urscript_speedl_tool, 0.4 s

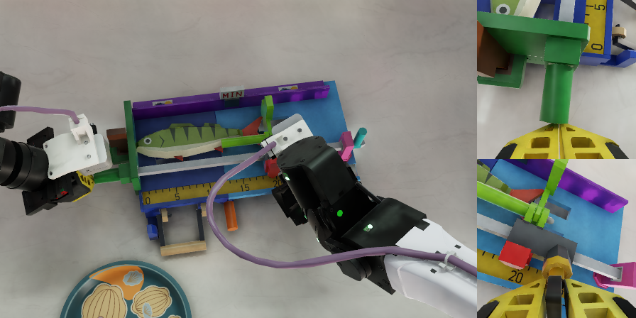R 118 751 323, -11 71 70, 84 -31 44, 11. L -185 786 310, 54 82 15, 28 -1 -96, 0. Camera 859, 4 91 41, 100 -4 0

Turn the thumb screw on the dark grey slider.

speedl(in_tool([-0.001, 0.000, 0.002, -0.01, 0.01, 0.55]), a=5) # right
rq_move(242) # right
speedl(in_tool([0.000, 0.000, 0.000, 0.00, 0.00, 0.00]), a=5) # left
rq_move(255) # left
